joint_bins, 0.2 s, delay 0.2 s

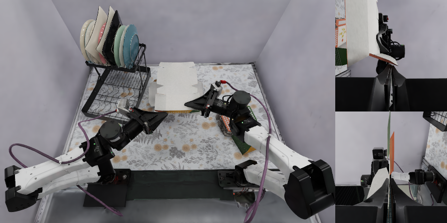R joints 22 61 33 28 -44 90, 231 -53 294, 40 92 -2, -2 -2 -100, 2. L joints -61 38 31 9 -18 -91, 166 41 326, 73 -68 2, -1 3 100, 0. Camera -140 6 849, 52 3 -86, 2 -100 -2

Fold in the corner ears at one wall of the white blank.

128 128 128 128 128 128 0 139 111 121 120 141 128 0
